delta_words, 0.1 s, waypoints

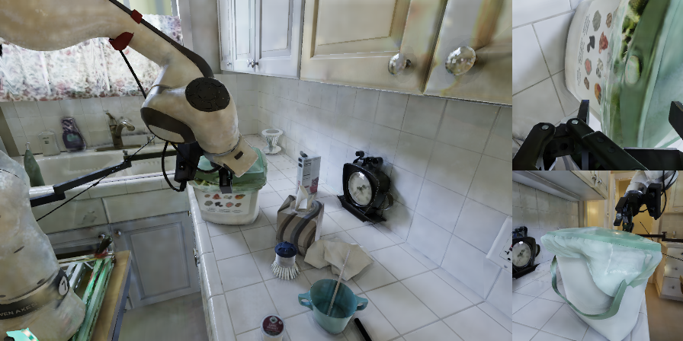R -81 296 649, -1 74 67, -6 -67 74, 78. Camera 520, 0 40 92, 100 0 0

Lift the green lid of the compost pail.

R right 18 down 5 away 16 tipaway 4 cw 1 tipleft 2 open 1
